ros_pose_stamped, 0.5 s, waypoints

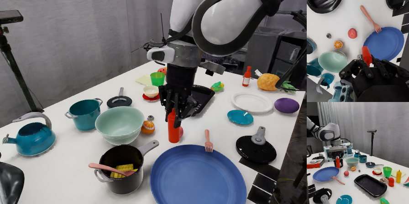R 558 226 146, 1 16 -99, -97 22 2, 33. Camera 311 588 487, 56 -63 -53, -76 -65 -3
pose: {position: {x: 0.5583, y: 0.2260, z: 0.1464}, orientation: {x: -0.620, y: 0.780, z: 0.058, w: 0.054}}
gripper: {position: 0.0330}

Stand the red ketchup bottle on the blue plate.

pose: {position: {x: 0.4895, y: 0.2914, z: 0.1334}, orientation: {x: -0.588, y: 0.804, z: 0.050, w: 0.073}}
gripper: {position: 0.0000}
